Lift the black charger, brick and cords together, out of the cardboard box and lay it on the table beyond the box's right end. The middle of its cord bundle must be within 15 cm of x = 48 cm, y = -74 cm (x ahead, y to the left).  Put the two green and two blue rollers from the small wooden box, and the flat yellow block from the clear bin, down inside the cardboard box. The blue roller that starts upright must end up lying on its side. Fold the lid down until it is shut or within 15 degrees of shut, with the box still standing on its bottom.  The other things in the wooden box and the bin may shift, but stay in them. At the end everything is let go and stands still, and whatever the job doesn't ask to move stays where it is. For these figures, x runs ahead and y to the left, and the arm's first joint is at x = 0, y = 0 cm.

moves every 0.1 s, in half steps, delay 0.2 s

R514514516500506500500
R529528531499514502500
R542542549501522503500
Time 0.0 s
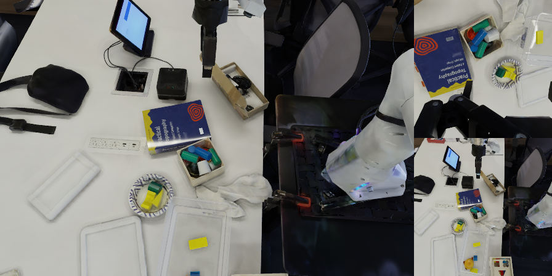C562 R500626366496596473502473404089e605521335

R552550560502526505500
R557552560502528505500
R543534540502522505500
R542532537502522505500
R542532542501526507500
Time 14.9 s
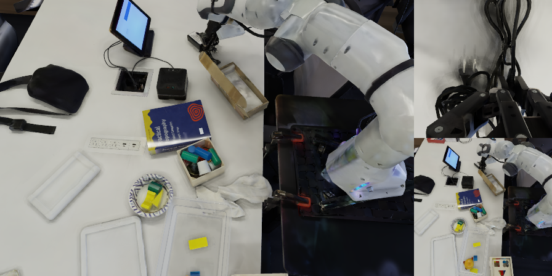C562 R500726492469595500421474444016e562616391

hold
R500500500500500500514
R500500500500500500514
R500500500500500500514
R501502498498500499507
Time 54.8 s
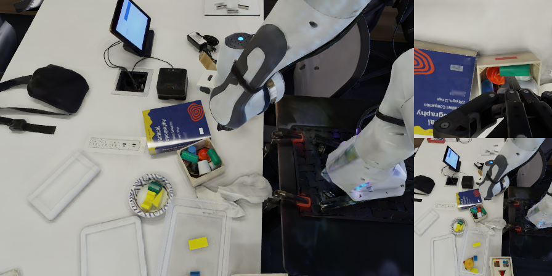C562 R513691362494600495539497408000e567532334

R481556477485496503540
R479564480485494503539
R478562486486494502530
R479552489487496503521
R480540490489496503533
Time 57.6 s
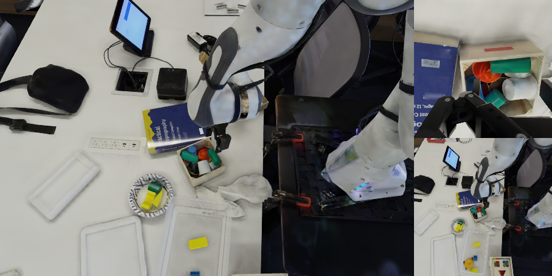C562 R507707355491597478543484411073e555544346

R499556484
R497544496
R495542502
R494536504
R494534504
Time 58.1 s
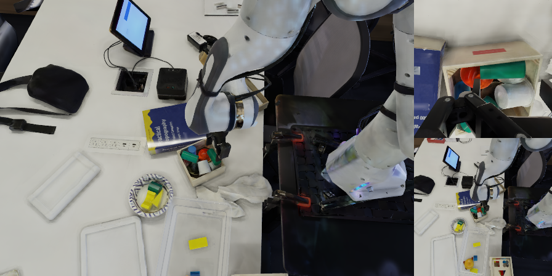C562 R508714350491597476542481411073e551548348

R496526507
R496524507
R498522508
R497522505
R497522505
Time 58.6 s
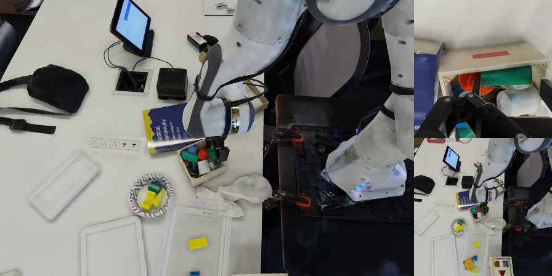C562 R507719349491597475542481411073e548553351

R497522505
R498518508
R500512509
R500508509
R500504509
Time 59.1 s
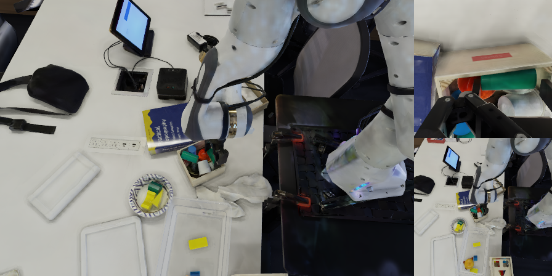C562 R507722348491597475542481411073e546556352

R500502509
R502502510
R503502508
R502502505
hold
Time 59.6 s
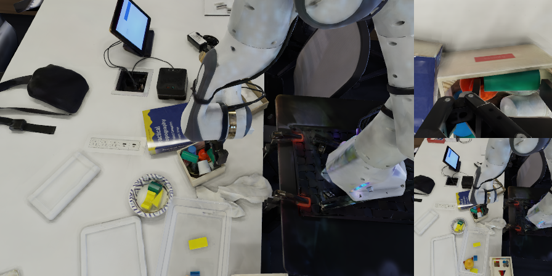C562 R506722349491597477542483411073e546557353

hold
hold
hold
R500500500500500500460
R500500500500500500460
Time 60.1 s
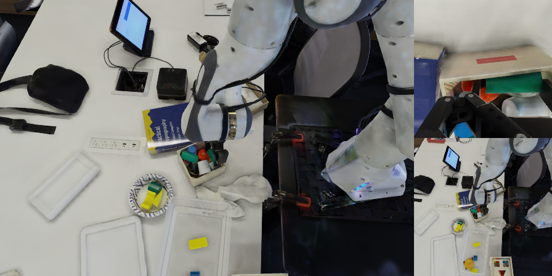C562 R507723350491597478542484411073e546557353

R500500500500500500460
R500500500500500500460
R501500498500498500460
R501500498500498500460
hold
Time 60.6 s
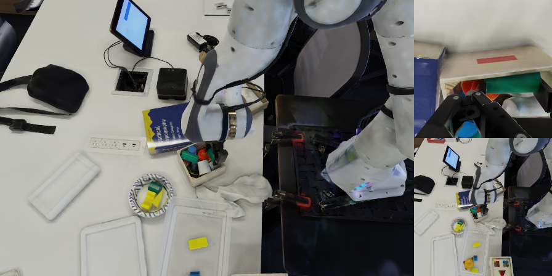C562 R507723350491597478542484411060e546557353

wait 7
R501486498
R502472496
R503456495
R505442494
R507410495
R512384495
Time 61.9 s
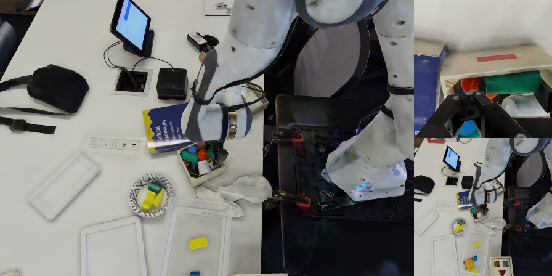C562 R506722350491597478543484411060e547555352

R522360509
R534344522
R552338543500500500490
R567340557502500501490
R577346569503500499490
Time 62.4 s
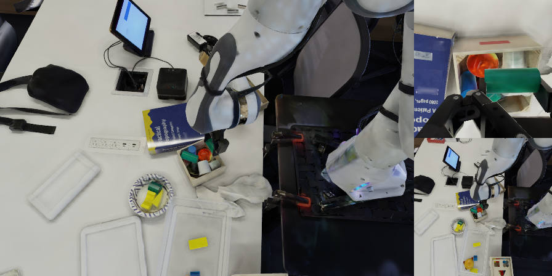C562 R506705353490597479544486411060e556542344

R581352571503498499490
R580366577
R579380583502498501490
R571410581
R565438578502500501490
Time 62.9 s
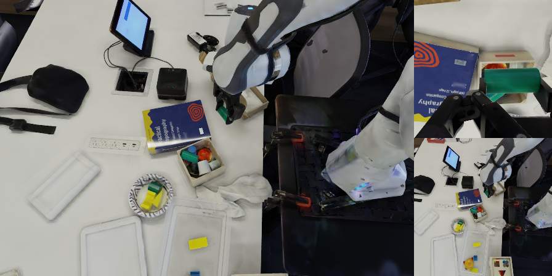C562 R516681371490598484547490412060e579527340

R558458575
R543474551
R540488554498496499490
R535496563500494500490
R534504578
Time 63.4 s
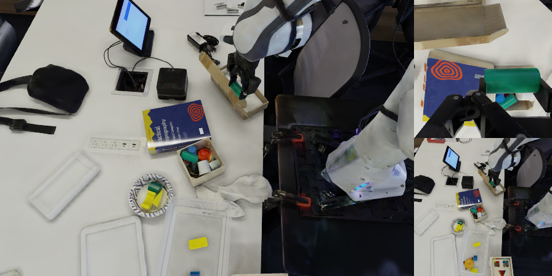C562 R526673387489598486547493412060e590524341

R529506566
R525528565499496497490
R520546562501496498490
R518562565
R512554556502498501490
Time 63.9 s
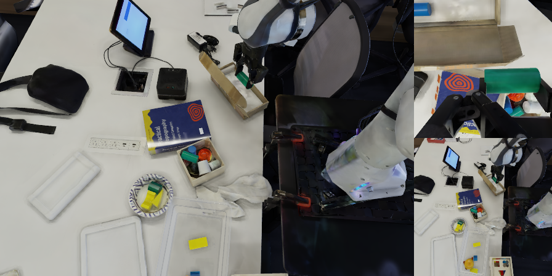C562 R532674398488599488550495414060e588525344

R508566551
R502574544504498502490
R500586540
R497574532
R495578531502498501490
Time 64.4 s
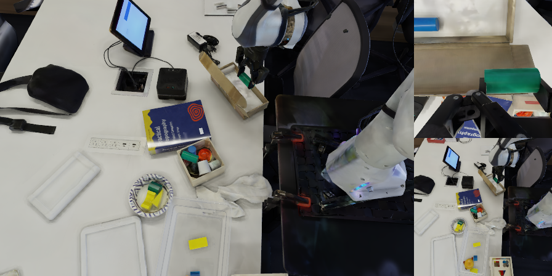C562 R535685406488599489552497415060e579530351

R494582533
R494590533504498505490
R494572529
R495576527
R492580525
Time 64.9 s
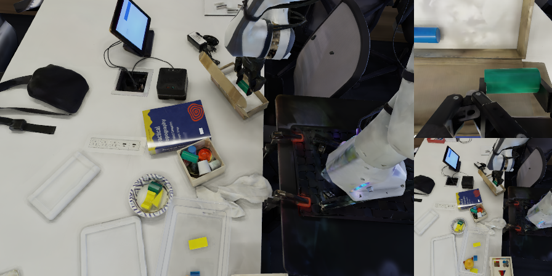C562 R536700410488599491554498416060e569539361

R491582522
R492584520
R493562519
R492556516
R490546515
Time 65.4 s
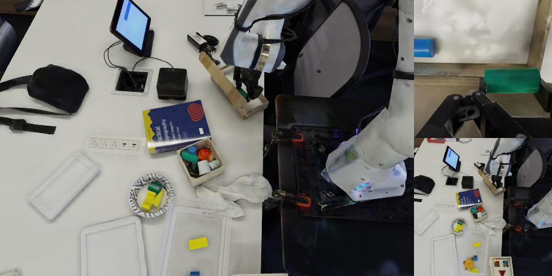C562 R537714412488599491555499416060e565550371

R488542514
R491534513
R493530514
R494526512
R494522512
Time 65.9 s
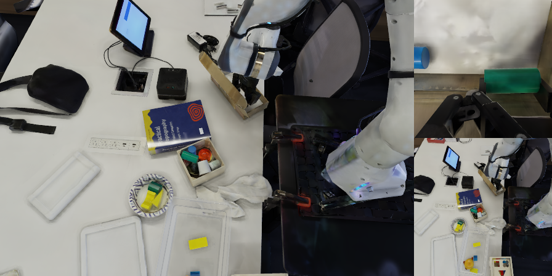C562 R536722412488599491555499416060e563557376

R495520511
R495520511
R495520511
R495516511
R495510511
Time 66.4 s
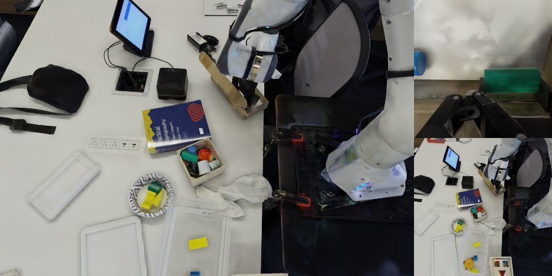C562 R536726412488599491555499416060e562561379

R495506511
R495502511
R495500511
R498500508
R499500506
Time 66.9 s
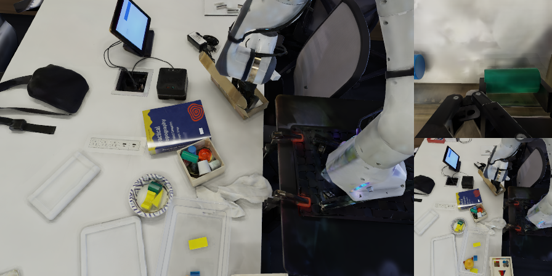C562 R536728413488599491554499416060e562562380

hold
hold
hold
hold
R501500498502500501514
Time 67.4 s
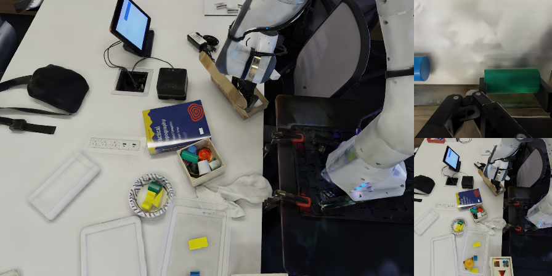C562 R535728414487599491554500416060e562563381

R501500498502500501513
R501500498500500500513
R503498499500500500506
hold
hold
